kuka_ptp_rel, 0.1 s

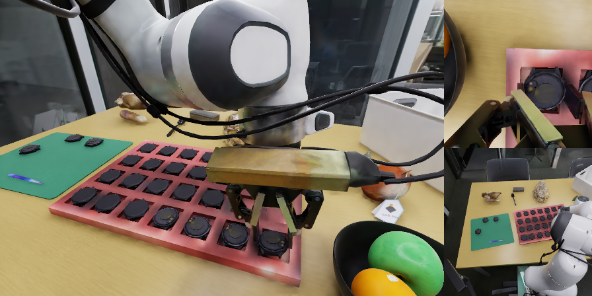R joints -18 8 -15 -135 -13 142 -33, 410 -300 35, -10 -13 -99, -18 98 -11, 46. Camera 156 -345 330, 78 41 -47, 46 -89 -2

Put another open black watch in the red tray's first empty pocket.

PTP_REL {A1 -1.17, A2 0.21, A3 0.27, A4 0.23, A5 4.09, A6 -0.16, A7 -4.18}
GRIP(6.0)
